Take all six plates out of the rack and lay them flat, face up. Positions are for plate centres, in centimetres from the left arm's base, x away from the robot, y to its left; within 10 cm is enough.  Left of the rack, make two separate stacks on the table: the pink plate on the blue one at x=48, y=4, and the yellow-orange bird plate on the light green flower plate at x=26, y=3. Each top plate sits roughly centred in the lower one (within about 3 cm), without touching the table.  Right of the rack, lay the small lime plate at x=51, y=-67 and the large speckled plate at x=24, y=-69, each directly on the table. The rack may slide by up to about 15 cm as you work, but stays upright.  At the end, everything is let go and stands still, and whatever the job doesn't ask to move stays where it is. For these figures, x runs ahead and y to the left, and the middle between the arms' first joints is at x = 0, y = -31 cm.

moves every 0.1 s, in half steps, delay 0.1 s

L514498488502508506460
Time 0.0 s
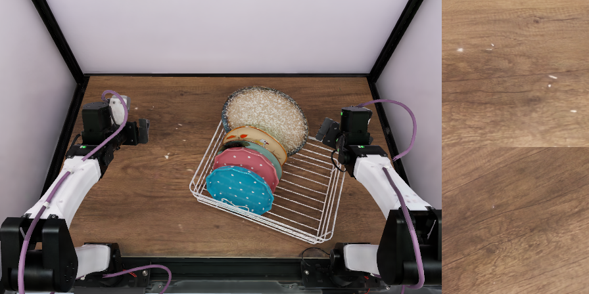C557 R583695385521566573591514461088 L431687389516555582599490487088

L528494476504516509460
L547490458508528519461
L564478444511538524486
L573470436515544529491
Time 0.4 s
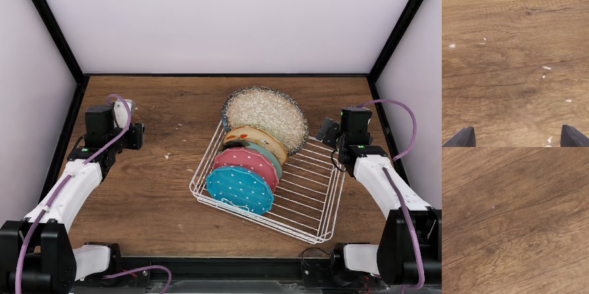C557 R583695385521566573591514461088 L435688386519556581598495480041

L573472436514546531500
L571480434513546533500
L569488434511546534500
L566490433509546535500
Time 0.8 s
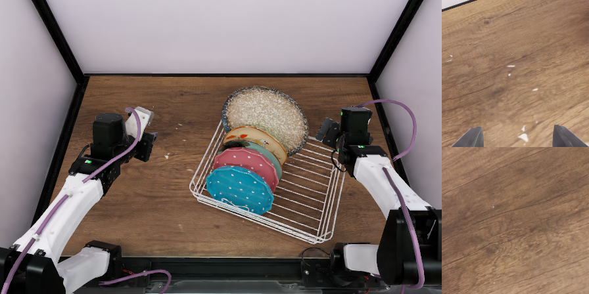C557 R583695385521566573591514461088 L447683376531553579590510458036

L566490433511546534500
L564488434511544534500
L564486434512544535500
L563480436514544534500
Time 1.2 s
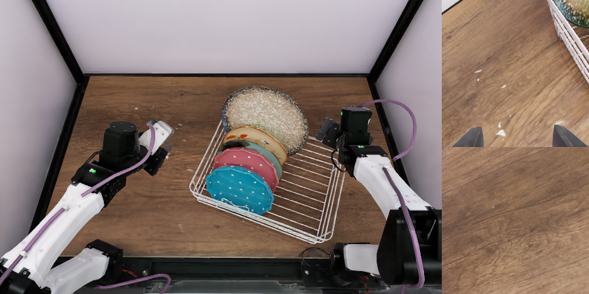C557 R583695385521566573591514461088 L460683365542556571572526436036

L562472438515544533500
L563462443517542529500
L564454444519542528500
L543458464516528520500
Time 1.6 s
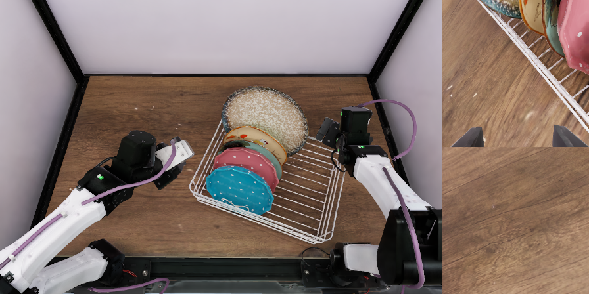C557 R583695385521566573591514461088 L469683355549561563552537423036

L536462468515526519500
L532468473514522517500
L539470471512524518500
L531472479511518512500
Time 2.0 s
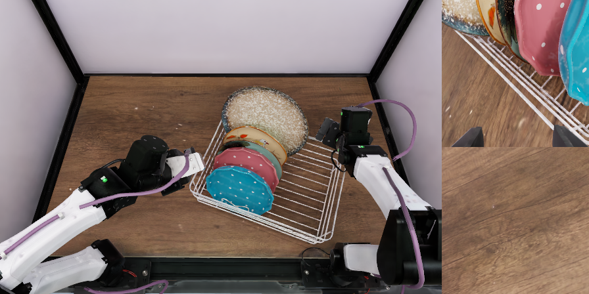C557 R583695385521566573591514461088 L476681349552563558536546419036

L524472486508514509500
L519474489507512507500
L523472487507512507500
L524470489509512506500
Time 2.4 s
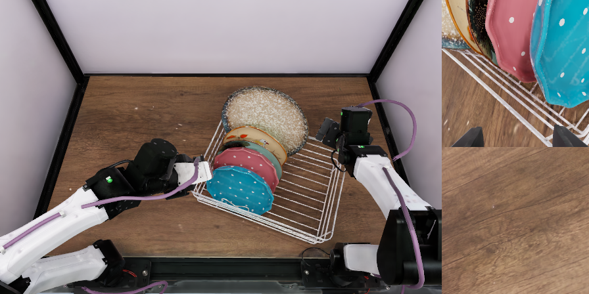C557 R583695385521566573591514461088 L479680345553565555526549417036

L520472491508510504500
L519472492508510504500
L519472492507510503500
L520472491507510503500
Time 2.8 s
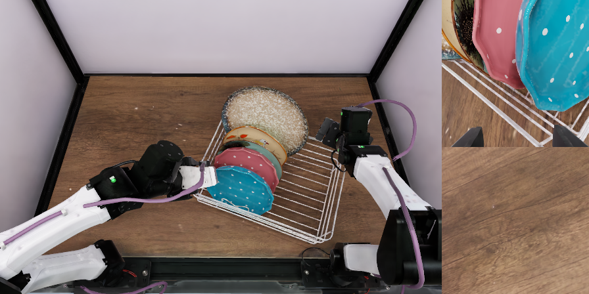C557 R583695385521566573591514461088 L482680343553566553519551416036

L515472494506506501500
L512474499504504499500
L507474503
L506474505
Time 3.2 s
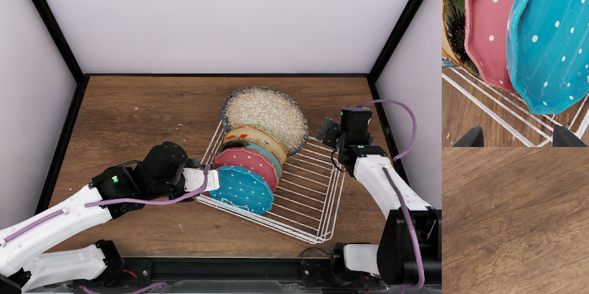C557 R583695385521566573591514461088 L483680342554567551515552416036

L506474505
L508474504505500497500
L507476503505500497500
L504486502
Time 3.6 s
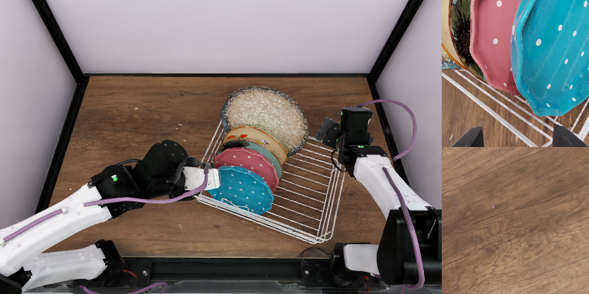C557 R583695385521566573591514461088 L484678342554566552515553417036

L501496502
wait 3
L507508500
L516512502501502497500
L526522506
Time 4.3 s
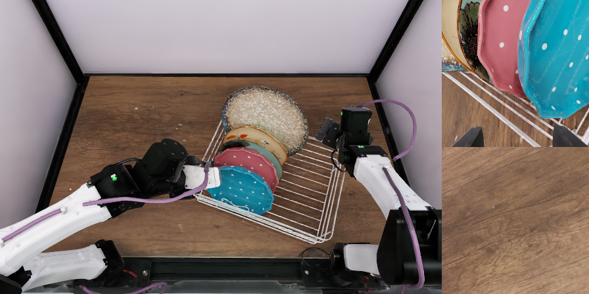C557 R583695385521566573591514461088 L484677342554566552515554417036

L534528511
L539536515
L538544517502498496500
L536546521
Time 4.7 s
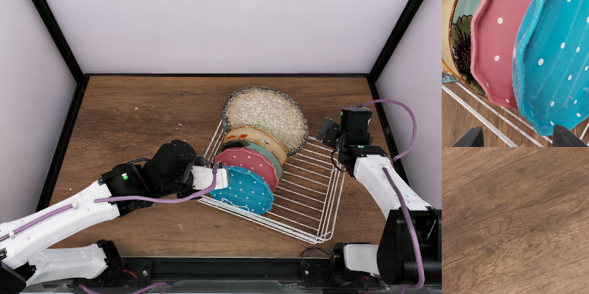C557 R583695385521566573591514461088 L489679343555565552513555417036

L533544524501496494500
L530536523500496493500
L525530522500496493500
L520528518500496493500
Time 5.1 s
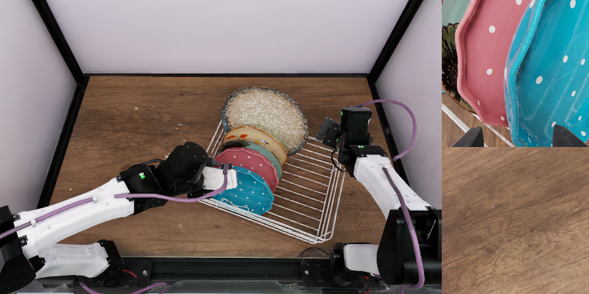C557 R583695385521566573591514461088 L494684346555565552513555418036

L516528516498496494500
L513528515498496494500
L510528515
L508526512
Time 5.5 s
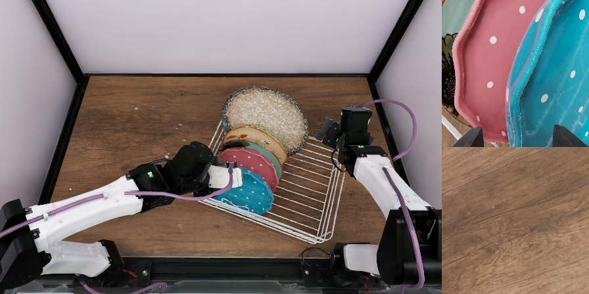C557 R583695385521566573591514461088 L497686348556564553513556418036

L507526510
L505528511
L503530512
L500526510
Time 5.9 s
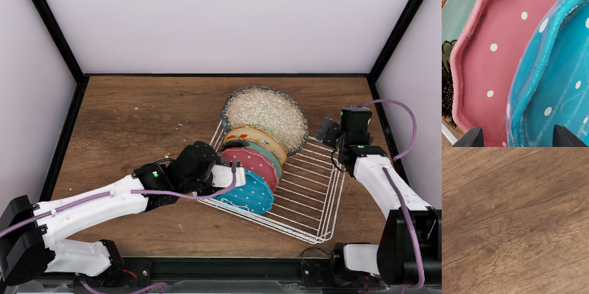C557 R583695385521566573591514461088 L499688350557563553514556419036

L496522508
L493520505
L492518503
L492520503
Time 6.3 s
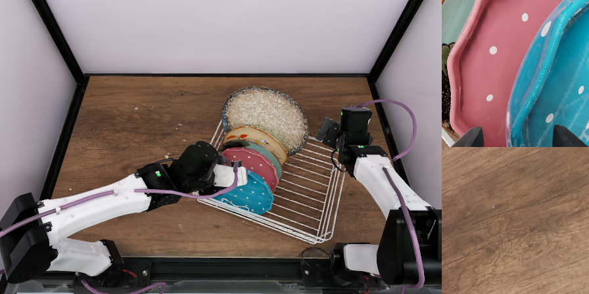C557 R583695385521566573591514461088 L500688350557563553514557419036

L492518503
L497508502
hold
hold
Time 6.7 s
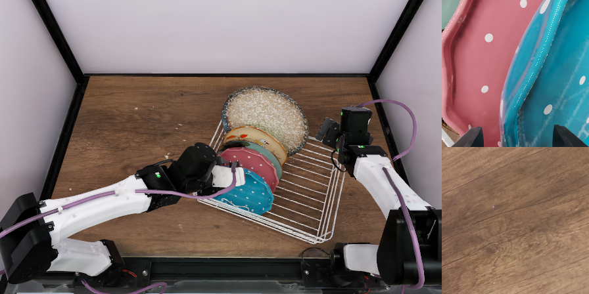C557 R583695385521566573591514461088 L499691351556563554516556418036

L502500496
hold
hold
hold
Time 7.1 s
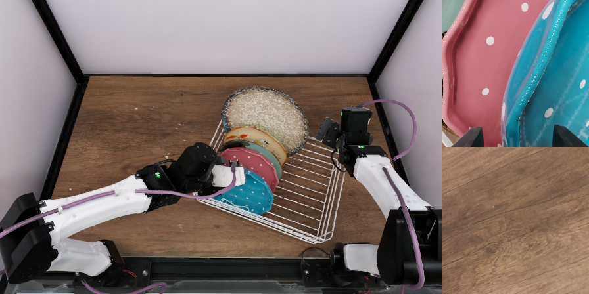C557 R583695385521566573591514461088 L499690351556563554516555418036

L499502498499502503464
L499502498499502503464
L499502498499502503479
L500506493498504504491
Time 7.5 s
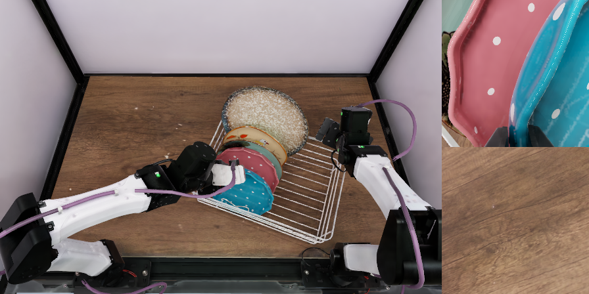C557 R583695385521566573591514461088 L499690352556562555517556419010

L500506493498504504491
L500506493498502504491
L498492494508502497491
L497476495519502492491
L497444499519500489491
L501412504519500489491
L507384510516498492491
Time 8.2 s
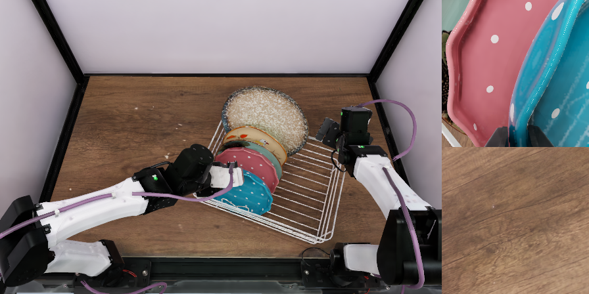C557 R583695385521566573591514461088 L498690351557561555516558420010

L506360513515498490491
L508322516514498485491
L512342514514498481491
L514326517514498481491
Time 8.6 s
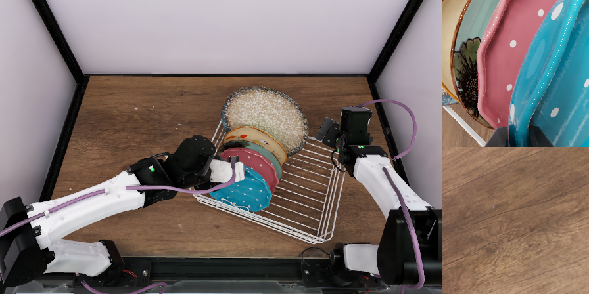C557 R583695385521566573591514461088 L497680351554564555512558420010

L505340521506488474491
L504360524508488473491
L494360526501480463491
L475382531497470456491
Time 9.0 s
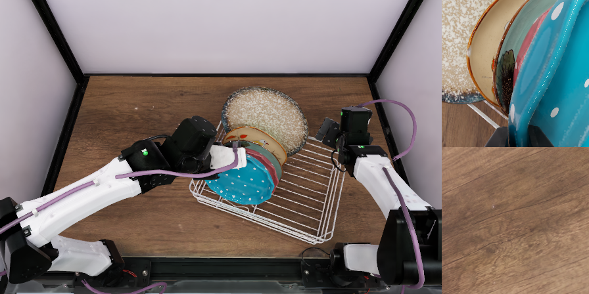C557 R583695385521566573591514461088 L497669351552566554513556418010

L460382541491460448491
L449388549491454441491
L440394551492452438491
L435396547495452436491
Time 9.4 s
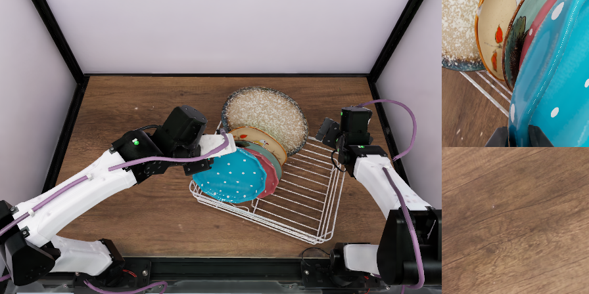C557 R583695385521566573591514461088 L488670355546572553530543415010

L433400543499454435491
L460406530507468442491
L460426530504470446491
L461440531501470448491
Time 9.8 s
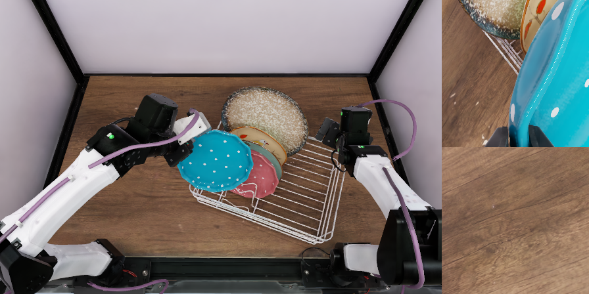C557 R583695385521566573591514461088 L476668360543571556555529422010

L471438532506476452491
L459438540507470454491
L459438540509470453491
L470434535512476453491
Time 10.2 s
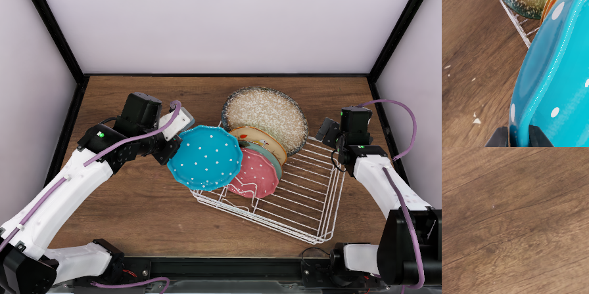C557 R583695385521566573591514461088 L467672363540574554569515429010

L463440542512472453491
L465444545512472453491
L473442542514478457491
L464448554515472458491
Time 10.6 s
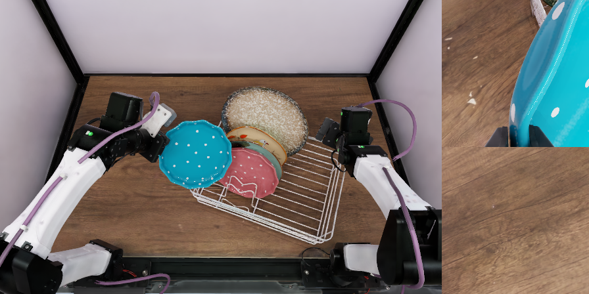C557 R583695385521566573591514461088 L458676366540575553580500440010

L460456559516472463491
L468458556517476464491
L462466562514474467491
L462474565511472466491
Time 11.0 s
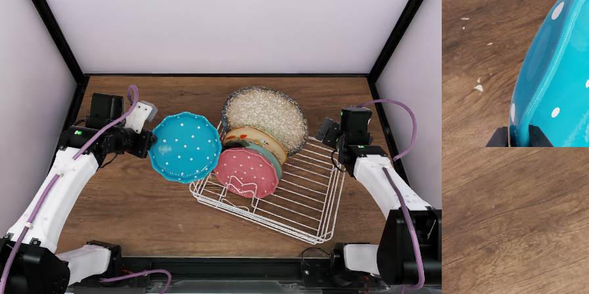C557 R583695385521566573591514461088 L449679369538575554588487455009

L471474564512478468491
L465480565510474469491
L461482568510474469491
L471474564513478469491
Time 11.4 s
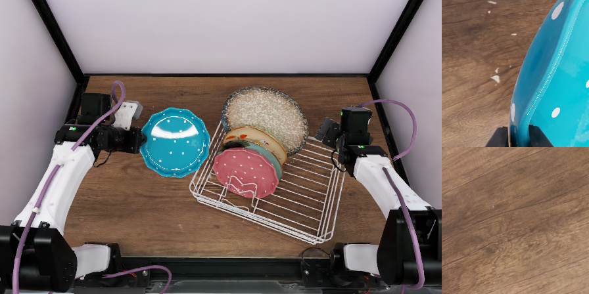C557 R583695385521566573591514461088 L440686373535577553593477472009

L466476567514476467491
L465478570514476467491
L475472566516480467491
L467478569515478468491
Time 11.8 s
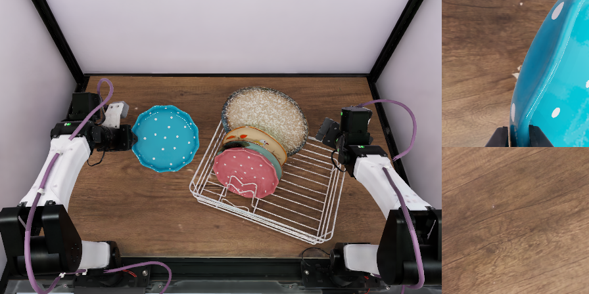C557 R583695385521566573591514461088 L430693378532580551594467492009

L464480571512476468491
L471474568516480470491
L465478572513476469491
L461474577514474471491
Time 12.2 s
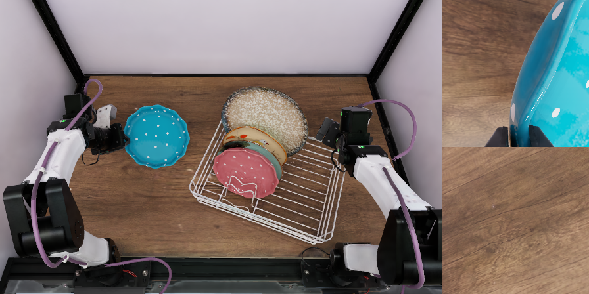C557 R583695385521566573591514461088 L424701380531582547592460508009

L466462579520478472491
L458464584518476473491
L455462591520474472491
L463452591524478474491
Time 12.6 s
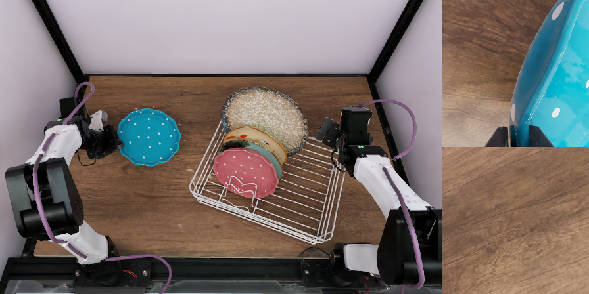C557 R583695385521566573591514461088 L416709383531585543586456527009

L458462591521476474491
L456468588518474473491
L464462585519478475491
L458472584516476474491
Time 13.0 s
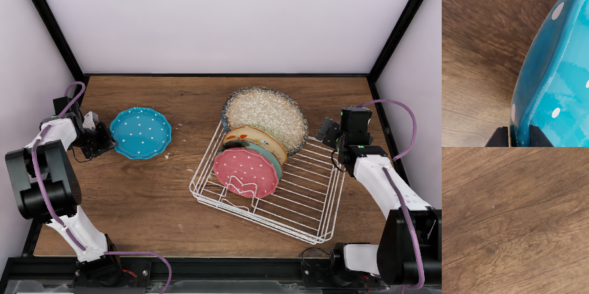C557 R583695385521566573591514461088 L409716388531586540577452543009

L455478584516472474491
L466472581518478476492
L466482579518476476491
L471482575518476476491
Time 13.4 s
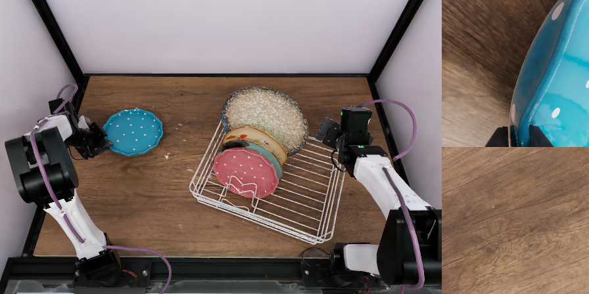C557 R583695385521566573591514461088 L402723391531587537565452558009

L472482577519476478492
L476468572522484483491
L477474562520486491491
L479480551517488493491
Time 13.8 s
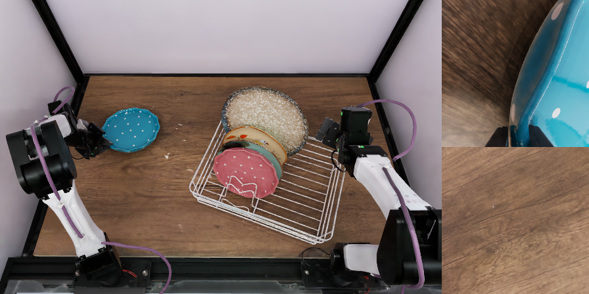C557 R583695385521566573591514461088 L401728395536585539555448565009

L482486544515490494491
L480492542514490495492
L482492537512490497492
L481494532511492498492
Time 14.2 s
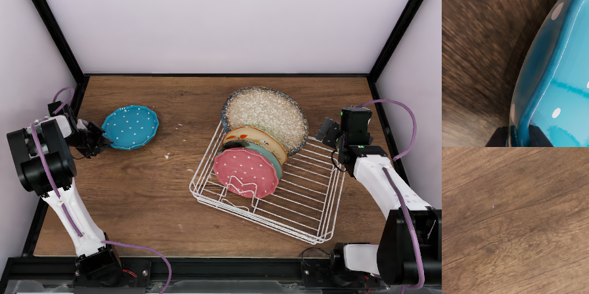C557 R583695385521566573591514461088 L400729398537583541552445565009

L482496527509492499492
L484500523507492500492
L485504520507492500492
L484504516504494499492
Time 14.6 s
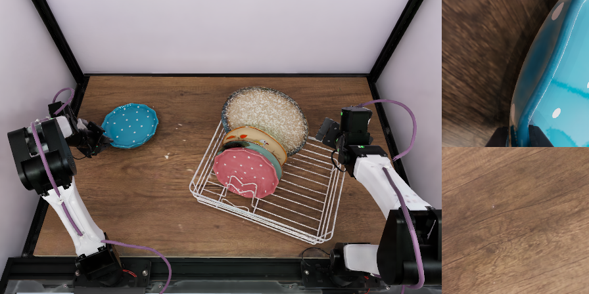C557 R583695385521566573591514461088 L400730400537582544551443565009

L486502512504494499492
L488500508502494499492
L488500508
L488500508
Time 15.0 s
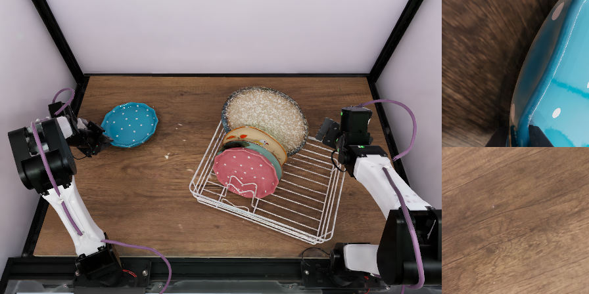C557 R583695385521566573591514461088 L399731401536582545551442564009

L490500507
L489498505
L491498504
L491498504
L492498503
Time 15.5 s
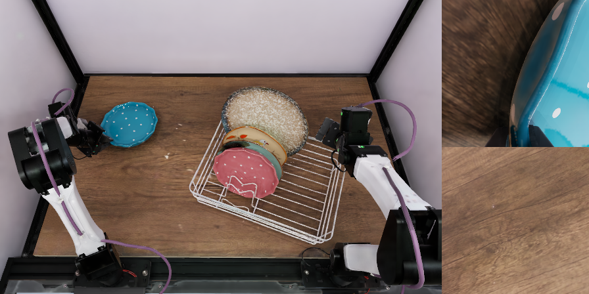C557 R583695385521566573591514461088 L399731401536581546550442564009

L492498503
L494498502
hold
hold
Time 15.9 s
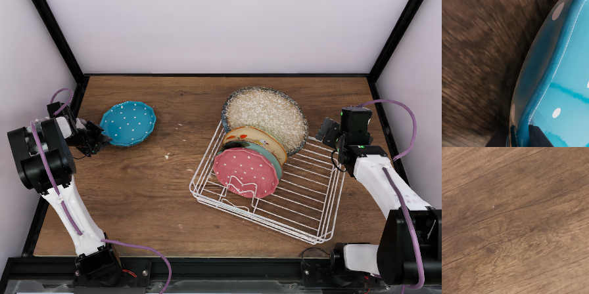C557 R583695385521566573591514461088 L398731401536581546548441565009

hold
hold
L502500499499502503522
L504500499498502501522
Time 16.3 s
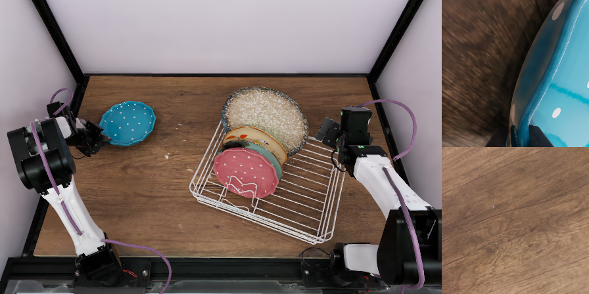C557 R583695385521566573591514461088 L398731402536581546548441566010

L504500499497502502519
L507502500496502505500
L503494493498504504500
L498486489499504506500
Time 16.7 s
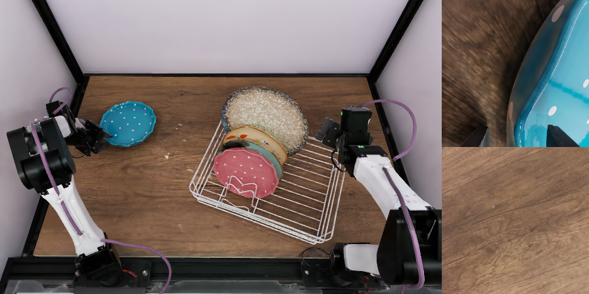C557 R583695385521566573591514461088 L397730401536581546546442567030

L493474483501506504500
L485462479503506505500
L484438480507506507500
L486412483510508508500
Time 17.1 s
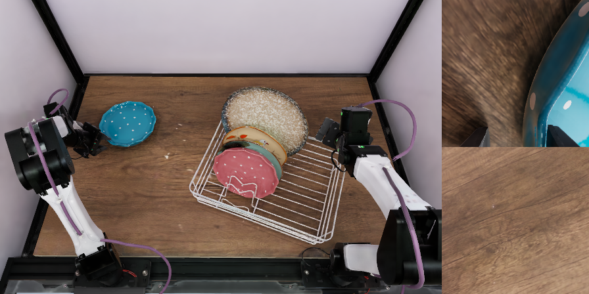C557 R583696385521566573591514461088 L396731399537583543544444571030

L497398488516518513500
L507398493522526519500
L528406488529538524500
L547418480528546527500
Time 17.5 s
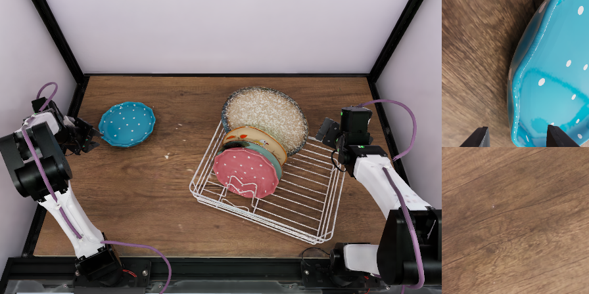C557 R583696385521566573591514461088 L394720397535582545547443568030

L564426476530552530500
L575438468531556532500
L587450465530558533500
L587458465530558533500
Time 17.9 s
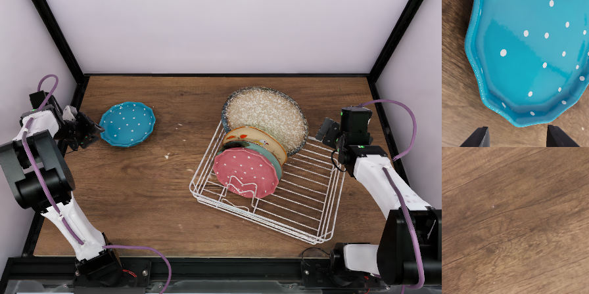C557 R583696385521566573591514461088 L399710394535580549564442551030

L587460468531556535500
L585462469534556535500
L585464471535554537500
L581466474538554537500
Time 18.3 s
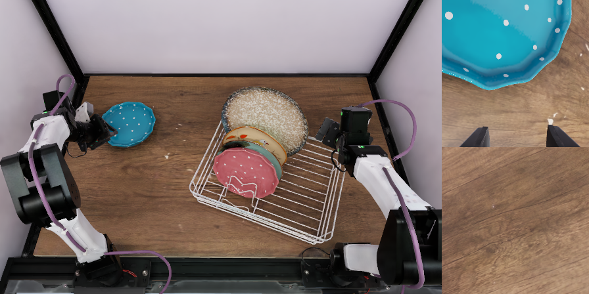C557 R583696385521566573591514461088 L412705389537579549579446528030

L581468476538552537500
L581470476538552537500
L581470476538552537500
L581470476538552537500
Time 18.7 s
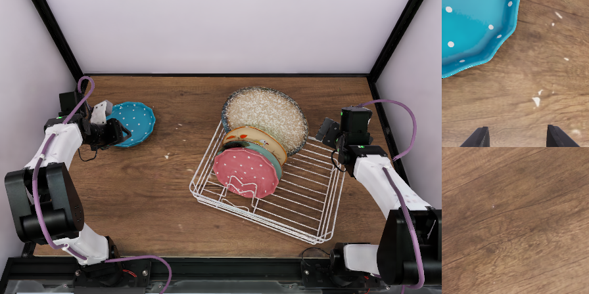C557 R583696385521566573591514461088 L424701385538578550589454503030

L580472475538552537500
L578474476538550537500
L577476474536550536500
L577476474536550536500
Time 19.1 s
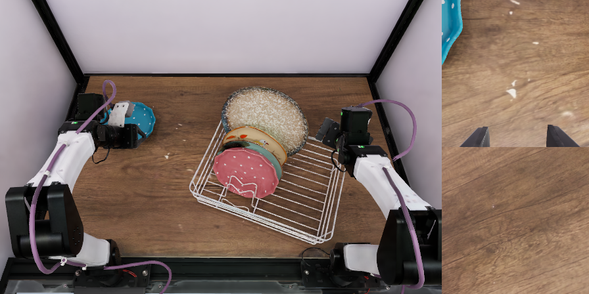C557 R583696385521566573591514461088 L436697382540576551592467477030

L577476474538550535500
L577476474538548535500
L577478474538548535500
L575476475539548536500
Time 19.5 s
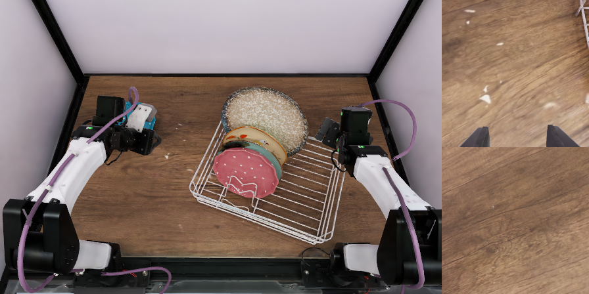C557 R583696385521566573591514461088 L449693377542575551587483454030

L575478475538548535500
L574476477538548535500
L575474478540546533500
L574468481541546532500
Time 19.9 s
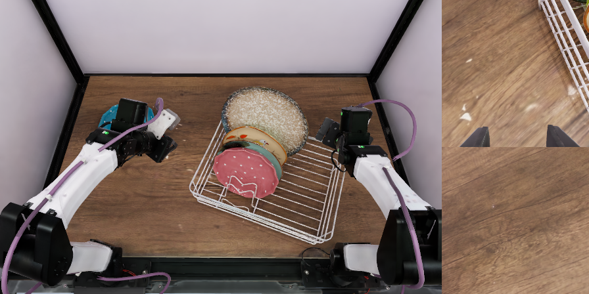C557 R583696385521566573591514461088 L461691373544575549575500434030

L577460481543546531500
L578450486546548529500
L580444489548548528500
L580448489545548527500
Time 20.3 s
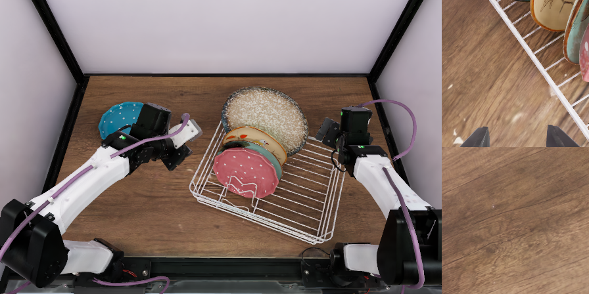C557 R583696385521566573591514461088 L473690368545575548558517420030

L580454486544546528500
L580462486540546531500
L575470485537544530500
L564474488534540528500
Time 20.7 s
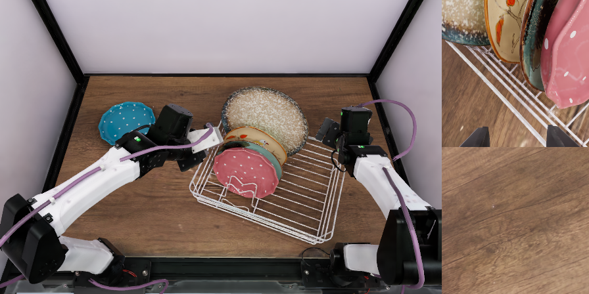C557 R583696385521566573591514461088 L485684364547573549536535414030

L552478491530534523500
L535482495524524518500
L530484494522522514500
L530484494521520513500
